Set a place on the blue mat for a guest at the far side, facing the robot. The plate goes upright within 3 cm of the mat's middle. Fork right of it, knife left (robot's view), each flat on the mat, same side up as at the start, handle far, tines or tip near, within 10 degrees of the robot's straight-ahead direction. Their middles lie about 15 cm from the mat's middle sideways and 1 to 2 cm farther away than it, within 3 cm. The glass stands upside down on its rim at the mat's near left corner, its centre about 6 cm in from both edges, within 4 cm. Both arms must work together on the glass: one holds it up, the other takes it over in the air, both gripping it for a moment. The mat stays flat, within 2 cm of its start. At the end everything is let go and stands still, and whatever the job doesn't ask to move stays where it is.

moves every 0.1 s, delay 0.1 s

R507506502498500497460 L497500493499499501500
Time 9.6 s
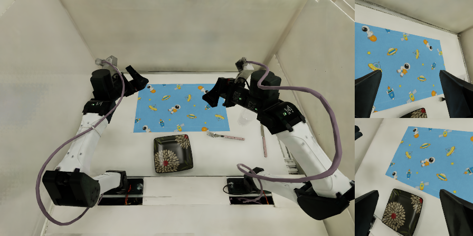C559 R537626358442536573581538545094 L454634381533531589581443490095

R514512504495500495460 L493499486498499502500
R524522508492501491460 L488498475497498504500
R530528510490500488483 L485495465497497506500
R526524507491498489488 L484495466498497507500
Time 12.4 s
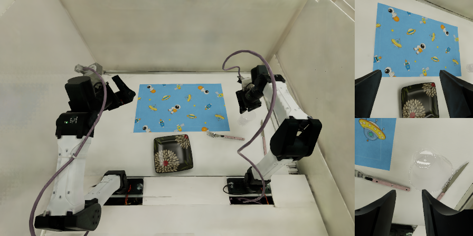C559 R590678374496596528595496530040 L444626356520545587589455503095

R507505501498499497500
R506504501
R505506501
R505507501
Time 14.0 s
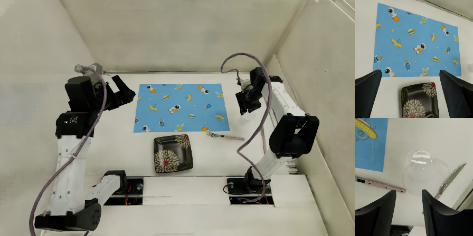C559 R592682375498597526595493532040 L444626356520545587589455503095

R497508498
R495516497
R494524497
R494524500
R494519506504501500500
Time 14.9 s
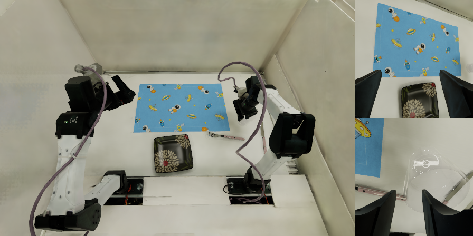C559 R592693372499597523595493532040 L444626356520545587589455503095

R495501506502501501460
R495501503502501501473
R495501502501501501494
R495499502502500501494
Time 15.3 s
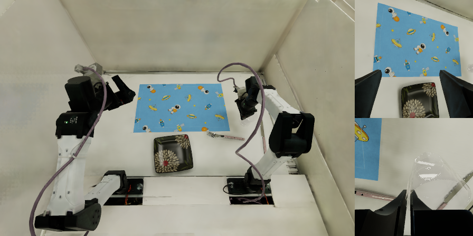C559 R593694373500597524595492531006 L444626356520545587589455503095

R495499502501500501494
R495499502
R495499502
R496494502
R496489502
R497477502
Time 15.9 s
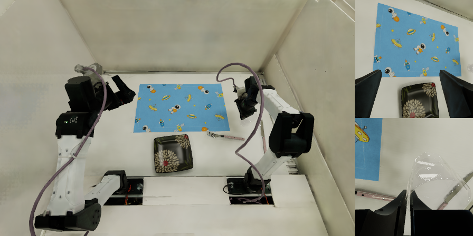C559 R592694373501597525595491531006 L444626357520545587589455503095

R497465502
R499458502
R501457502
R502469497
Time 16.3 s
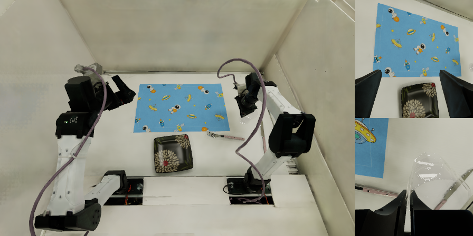C559 R591688375499597525595492531006 L444626357520545587589455503095

R502478494
R502484495
R502485497
R502485499
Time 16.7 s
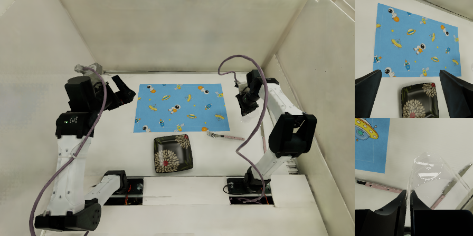C559 R591685374499597524595493531006 L444626357520545587589455503095

R502486501
R502490500
R502492500
R502495500
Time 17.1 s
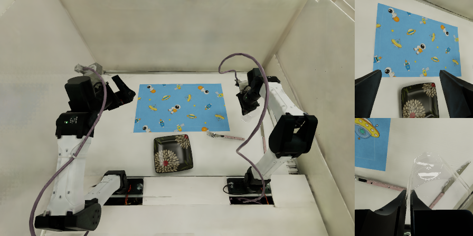C559 R591683374499597524595493531006 L444626357520545587589455503095

R501497501
hold
hold
hold
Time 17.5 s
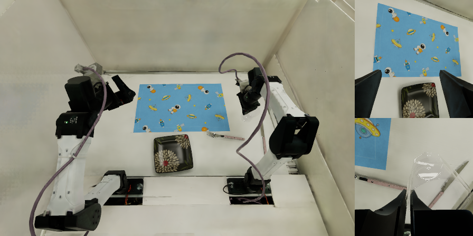C559 R591682373499597525595493531006 L444626357520545587589455503095

R495499500500501503494 L504504500499502497500
R489497499500501507494 L508509500498504495500
R477494497499502514494 L515517501496507489500
R468491496498503520494 L523525501493510485500
R459489494496504525494 L529530501492513481500
R454488492495505528494 L533529501492515478500
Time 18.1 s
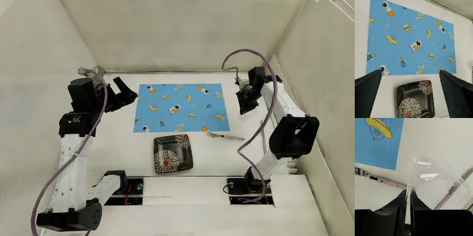C559 R586680373489596524595503531006 L446631357527546584585448502095

R451488490494505530494 L535529501493517477500
R450488489494505531494 L536526500493517476500
R448486489494505531494 L537524500494517475500
R446485489494504532494 L537522500494517475500
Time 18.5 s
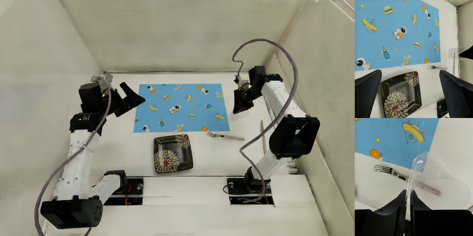C559 R575678371468592522593527526006 L454643359546546576573431498095

R445486488493504533494 L537522499494517475500
R445488489493504533494 L537520499494518475500
R445489490493504534494 L537519498495518475500
R445487492494504534494 L538518497495518475500
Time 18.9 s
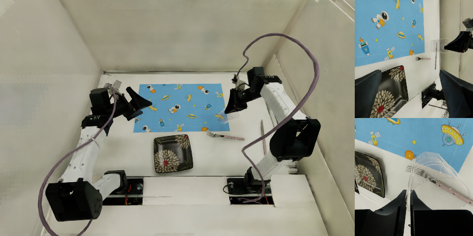C559 R562675368446582520584550520006 L462653361564539566555416497095

R445484493494503535494 L539517496495519475500
R445481494495503535494 L539515496496518475500
R446479495495503535494 L538513496496518475500
R447479494495503536494 L538512495497518475500
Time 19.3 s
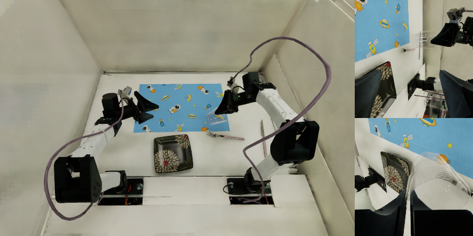C559 R549673365428567519569571512006 L472664363579528554534406498095

R448476495496503536494 L537508495498517476500
R449475496496502536494 L535504494499517477500
R462476499498501528494 L525495492501513483500
R465475500499500527494 L519489492503510486500
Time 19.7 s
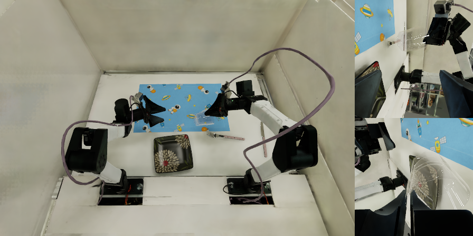C559 R535672362414547521549587503006 L482673364590513542512401504095

R470475500500500525494 L514486491504508490500
R471479497500499524494 L514492491502507491500
R477481494501497519494 L511499491499507494500
R481481496502497517494 L511500491499505497500
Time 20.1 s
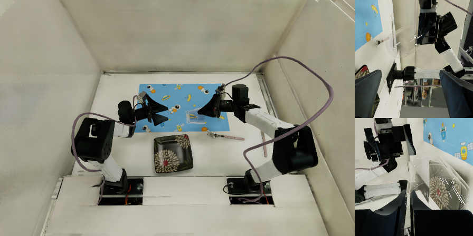C559 R526669362408531523531595499006 L486670364593502537502400500095

R484485497502498514494 L510499492499504498500
R485491495500498513494 L511499492499503499500
R485495494499497511494 L510501494
R487499495499498510494 L509503495
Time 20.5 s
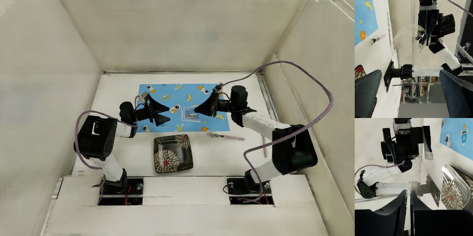C559 R521663362405519524520598501006 L488669363594499535499400499095

R489501497498498509494 L507504496
R489504497498499508494 L506504497
R490505498498499507494 L504504498
R493506498499500505494 L504504498
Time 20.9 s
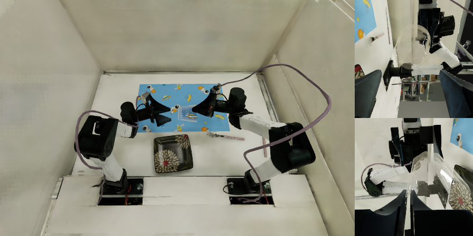C559 R518661361403512523512599500006 L489669363594499533499400499095

R496507499499500504494 L504504498
R498508500 L504504498
R498509500 L503504498
R498511500 L501504499
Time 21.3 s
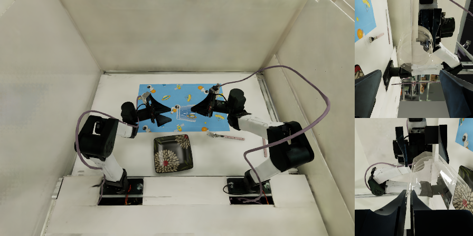C559 R517660361403509523509600501006 L490669362594499533499400499095

R498511499 L500504500
R499506499 L500504499
L500504499
R500496501 L500503499
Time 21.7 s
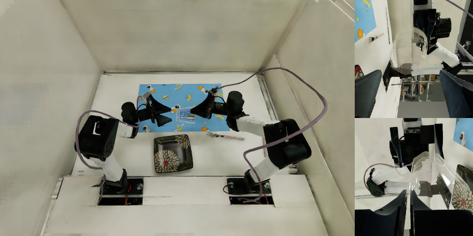C559 R516664360403509523509600498006 L490670362594499533499400500095

R500498501
hold
hold
hold
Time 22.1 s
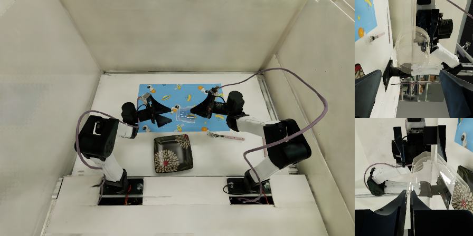C559 R516663361403508523508600499006 L490670362594500533499400501095

L510500500
L519500500
L519500501
L519498503
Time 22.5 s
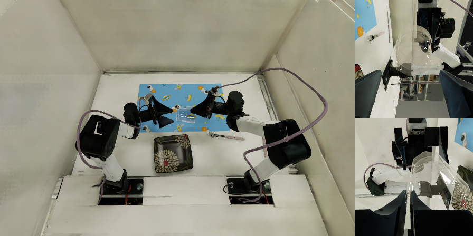C559 R516663361403508523508600499006 L494671361595500532500400502095

L515495507503498500500
L515493509503498500500
L514492509504498500500
L509491510504498499500
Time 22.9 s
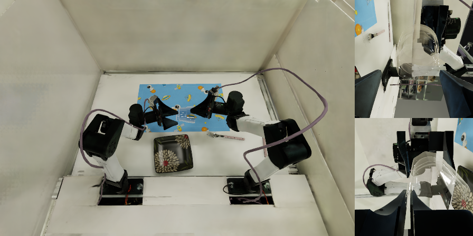C559 R516663361403508523508600499006 L499673360595502531501400505095

L508491510505498499500
L508491509505499499500
L510489509505499499500
L509487508506499499500
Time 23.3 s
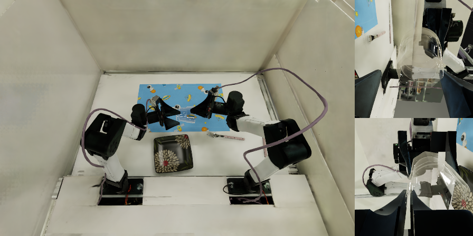C559 R516663361403508523508600499006 L501674361595503532501400506095

L508488508506499499500
L507489508505499499500
L505489508505499499460
L504489508505500499460
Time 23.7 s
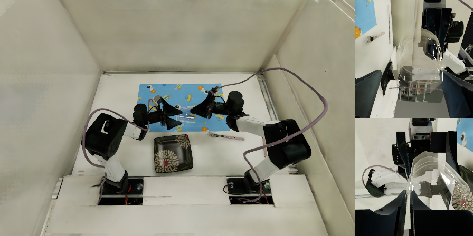C559 R516664360403509523509600498006 L503673361595502533501400505090

R500497500 L503491507505500499460
R500492499503500501494 L502494505503500500460
R500493499503500501494 L502494505503500500460
R500493499503500501494 L502494505503500500460
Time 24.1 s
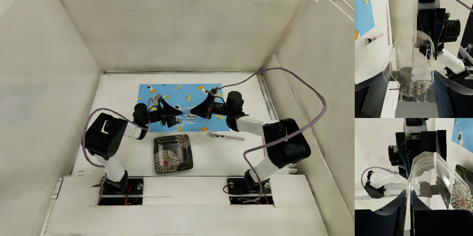C559 R516665361403510523509599496006 L503672361594501533500400503069

R499493499 L502494505503500500490
R499494499 L502495505503500500490
R499495498 L501496503
R498496497 L501497502
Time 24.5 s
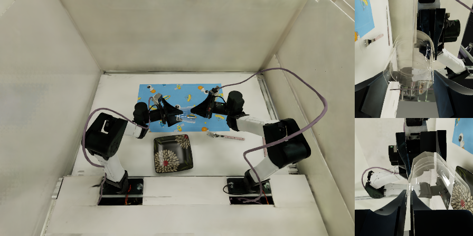C559 R517664361403509524509600498006 L504671362595501532501400502069

R498497497 L500498502
R498497497 L500498501
R498498496
R498499496
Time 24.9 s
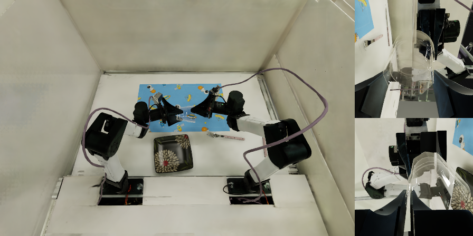C559 R517664362403509525509600499006 L504670363595501532501400501069

R498499496
R498499496
R498499496
R498500497
R498500497
R498500497
R498500497
R498501497
R498501497
R498501497
R498500497
R499500497499498500526
R499501497499498500526
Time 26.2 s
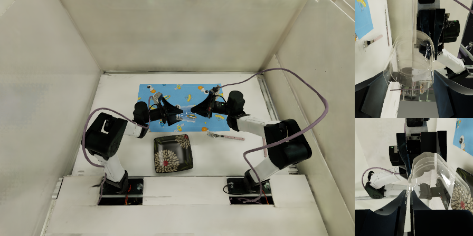C559 R517663362404509525509600499007 L504670363595500532500400500069

R499501497499498500523
R506505505
R512505506
R518505506
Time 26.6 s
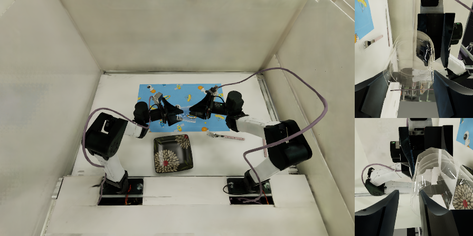C559 R515662359403508522508600501031 L504670363595501532501400500069

R528505505 L494501501500499503490
R536505505 L490502502500500506490
R541506504498502499500 L482504502500500513490
R542506501 L475505503500501519490
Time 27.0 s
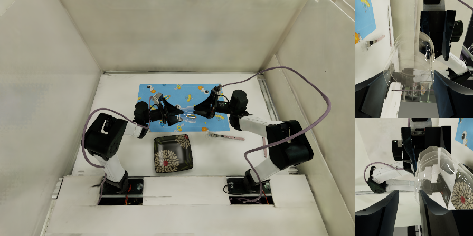C559 R521661361403507522507600501031 L504671363594504533504400501069

R538511496498501495510 L468507503500501524490
R533520493496502491510 L466509501499502526490
R536531492494503485508 L469509496499504526490
R542537492493505480500 L470511493498505526490
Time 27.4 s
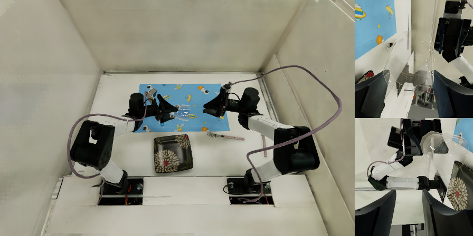C559 R532659361403508522509599506040 L495672367590524537525403502069

R538535495492505482500 L476510490497505520490
R540538491492505480500 L476508490497505519490
R542542485490504478500 L476505490498504518490
R541541485490504479500 L478499493500504516490
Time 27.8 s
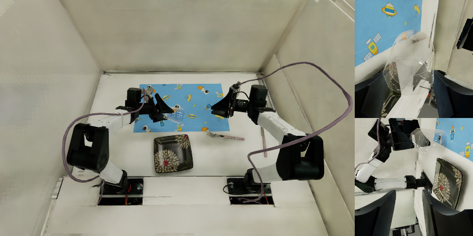C559 R542662361406522527524597507041 L488677367582546534547412505069

R544541483491505477500 L477497496501504516490
R545543480490504477500 L476497495500504517490
R542542480489504478500 L478497496500503515490
R544540480490503477500 L477499497500503516490
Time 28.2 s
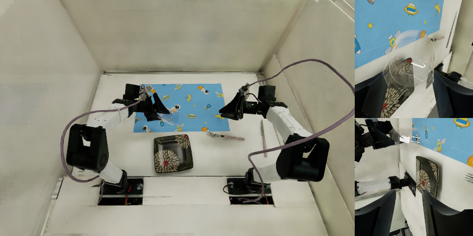C559 R555667360413538532542591507041 L481678368572561533563422504069

R546541479489503477500 L476503496499502517490
R543538479489503479500 L478502497498502515490
R545539479489503478500 L477503499498502516490
R546539478488503478500 L475505499497502517490
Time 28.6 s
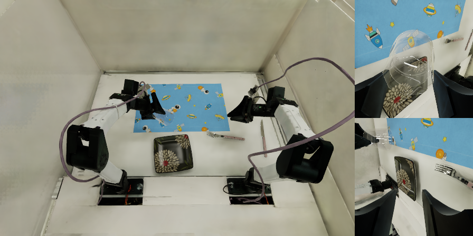C559 R567672359424553536559581505041 L475678368561573533576435503069

R542536479489502480500 L477506499497501515490
R545535478489503479500 L476506499498501516490
R546536477489503478500 L476506499498501516490
R543533477489503480500 L478504500498501515490
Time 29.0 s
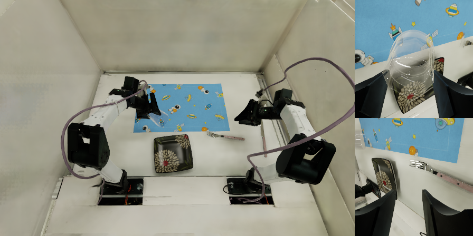C559 R579678357436567539573568502041 L468681368547583531587450503069

R545533476489503479500 L478504502498501516490
R546533475490503479500 L477505501498501517490
R542531474490502481500 L479505501498500515490
R544533473490503480500 L478507500498500516490
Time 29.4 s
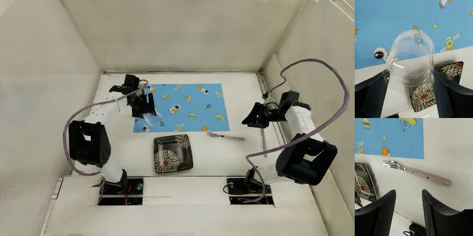C559 R591683356452577542585553499041 L461683369531590530594467504069

R544535472490503479500 L479508500498500517490
R541534473490503481500 L482507501499501516490
R543535474490503480500 L485507501499501515490
R546536474491503479500 L487506501499501514490
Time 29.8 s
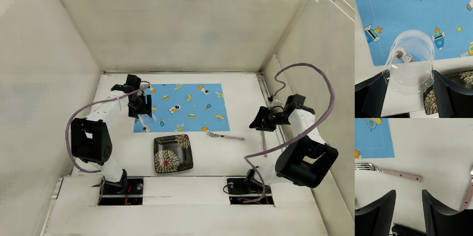C559 R603688354468585543593537496041 L455686369515595528598483504069

R542535474491503480500 L488505501499501512490
R543536474491503479500 L492505501499500510490
R544536475491504478500 L494504500499500508490
R538532477492503482500 L497503500499500505490
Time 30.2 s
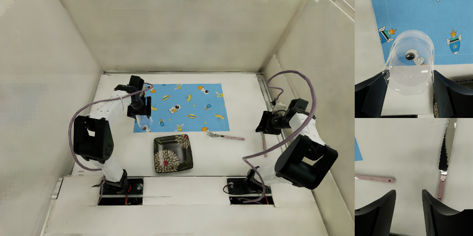C559 R614694352485589544598520493041 L451688370503596527600496504069

R533533477491504483500 L500507500
R529533479492503485500 L501512499
R521530479492503489500 L502513499
R514526480492502493500 L503515498
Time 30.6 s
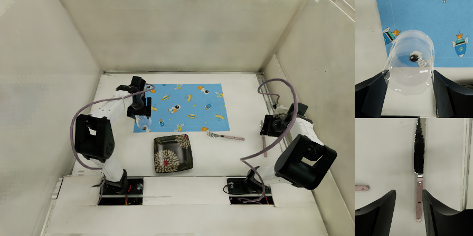C559 R622699351500590544599505490041 L450689370499596528600500504069

R510521481492502496500 L502514496
R507521481491502497500 L503513496
R504522479490502499500 L503511496498500499527
R502524477489502500500 L502511495498500499527
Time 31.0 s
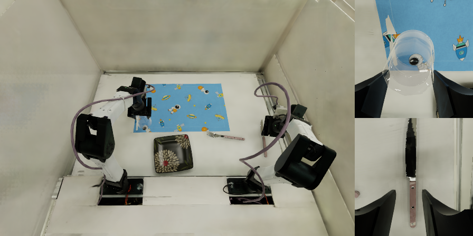C559 R625701351505589546599500490041 L450691371499596529600500504069

R501524477489502501500 L502510494498501499526
R500525476489502501500 L502510492497501499500
R500525476489502501500 L502505492497500499500
R500526476488502501500 L502501492497500499500
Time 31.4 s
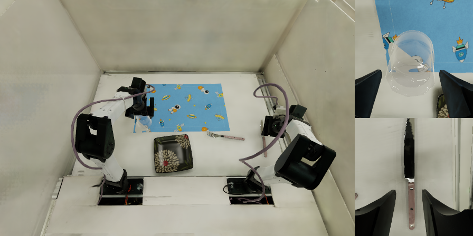C559 R625701352506588547599499490041 L450691372499595530600500504094

R500525476488502501500 L502489492497500499500
R500524477488502501500 L502477492497500499500
R500524476488501502500 L502467493497500499500
R499524476488501502500 L503461496
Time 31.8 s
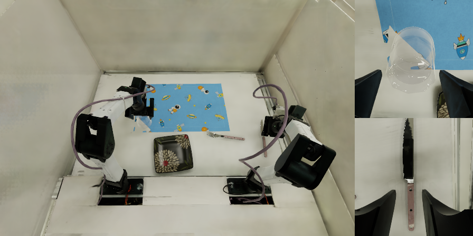C559 R625702352507588547599498489041 L450690371499596528600501503094

R499524476488501502500 L502465495
R499523476489502502500 L501471491
R499520478490502502500 L501480490
R500514483493501501500 L501481491
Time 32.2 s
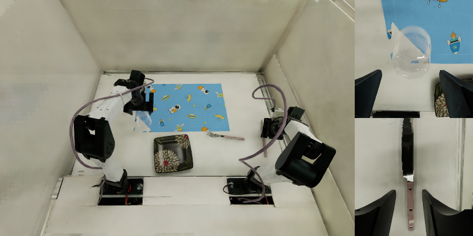C559 R625706349506590542599499489041 L450681372499596528600500503094

R500508491496500500500 L502482492
R499506495 L502481494
R498505497 L502481495
R499505499 L502481495
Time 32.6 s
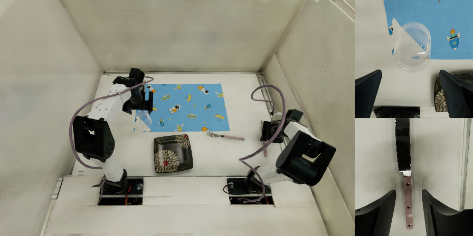C559 R625708346506592538599498489041 L450678371498596527600501503094

R500504501 L502482495
R500503502 L502483495
R500502502 L502487495
R501500503 L502490494
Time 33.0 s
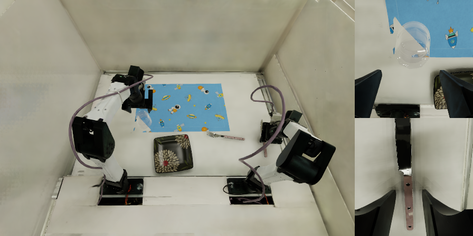C559 R625710345506593537599499489041 L450675371498596527600501503094

R501500503 L502492495
R501499503 L503491496
R500499503 L503491496
R500499503 L503491497
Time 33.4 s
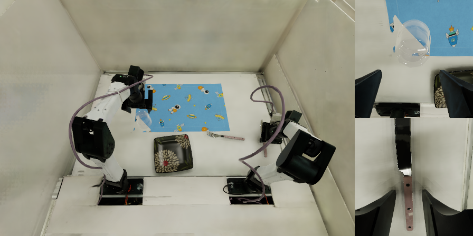C559 R625710345506593537599498489041 L450675371498596526600501503094

R500499502 L502492497
L502494498
L502496498
L502496498
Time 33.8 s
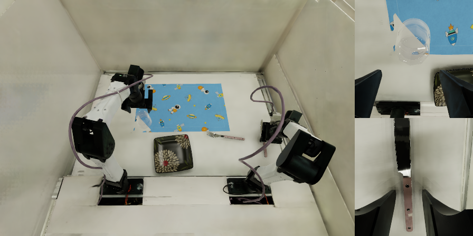C559 R625710345506592538599498489041 L450674370498597526600501503094

L502496499
L502497500
hold
hold
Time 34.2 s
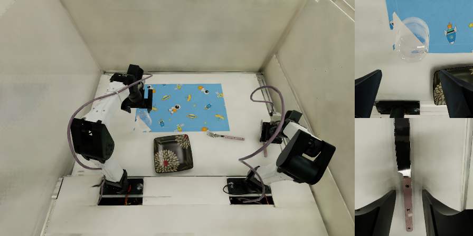C559 R625710345506592538599498489041 L451673370499596527600500503094

hold
hold
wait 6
R499501500499500501460 L503503495501503502460
R499502500499500501460 L507505489503506504460
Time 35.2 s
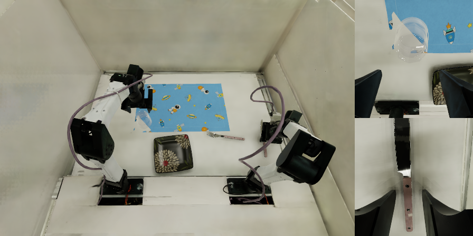C559 R625710345506592538599498489035 L451673370500596527600499503089

R499502499499500501471 L513508477506511507460
R500502499499501501489 L515511467508515511478
R500502499499501501489 L515512463510517514482
R499502499499500501489 L514512466511519515492
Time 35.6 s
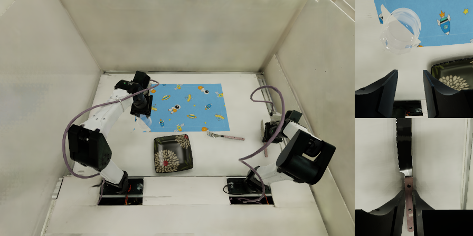C559 R625710346506592538599498489011 L458674362499595531600503492039

R499502500 L506511479509513513500
R500497500 L505513480510513514500
R500493500500500500490 L506514479511513515500
R500492500 L502514481509511513500
